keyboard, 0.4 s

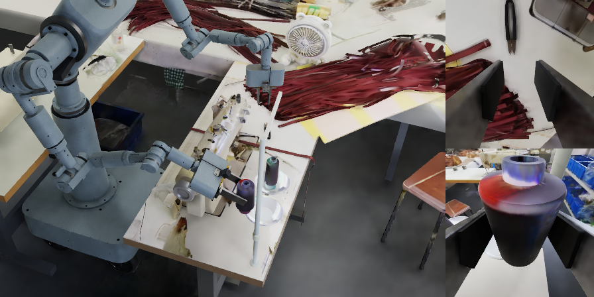R 70 1323 1184, 87 42 -25, -28 0 -96, 59. L 174 1490 1867, 0 100 -1, -100 0 -6, 36. Camera 1620, 0 69 73, 100 0 0

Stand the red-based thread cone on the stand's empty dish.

R> d53 f21 w14 e2 x6 L> x1
